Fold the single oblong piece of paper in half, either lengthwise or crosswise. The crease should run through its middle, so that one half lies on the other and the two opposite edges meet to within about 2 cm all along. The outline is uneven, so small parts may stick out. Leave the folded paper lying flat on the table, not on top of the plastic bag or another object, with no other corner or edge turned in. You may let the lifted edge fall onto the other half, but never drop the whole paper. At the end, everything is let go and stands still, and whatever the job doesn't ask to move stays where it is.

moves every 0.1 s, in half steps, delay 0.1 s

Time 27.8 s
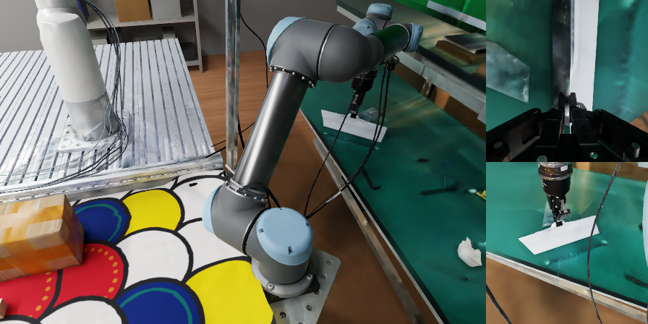C539 R610666523500600500448500415008

hold
hold
R500500500500500500517
R500500500500500500517
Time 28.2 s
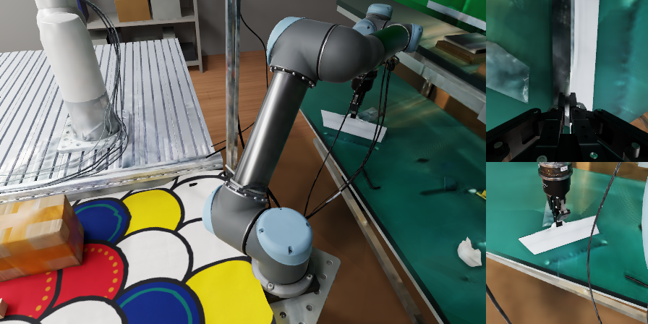C539 R610666523500600500448500415008

R500500500500500500517
R500500500500500500517
R500500500500500500506
hold
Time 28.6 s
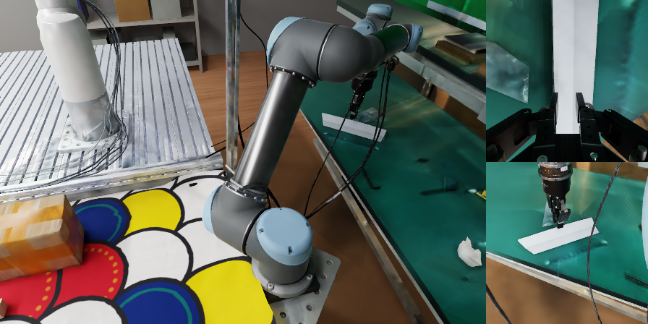C539 R610666523500600500448500415025

hold
hold
hold
hold
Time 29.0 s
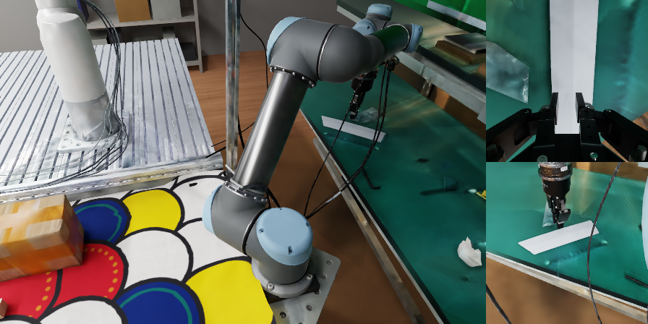C539 R610666523500600500448500415025

hold
hold
R500488500500500500528
R500476500500500500528
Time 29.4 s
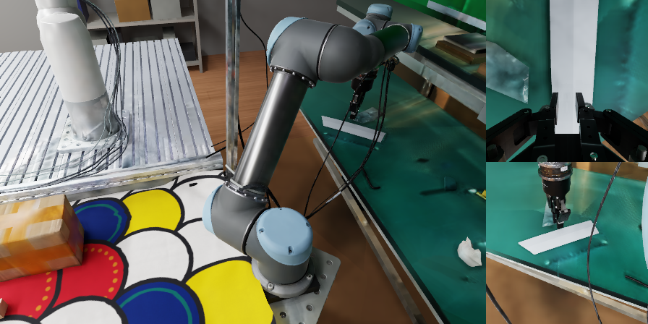C539 R610666523500600500448500415025

R500464500500500500528
R502466501500500500527
R502460501500500500540
R502456501500500500535
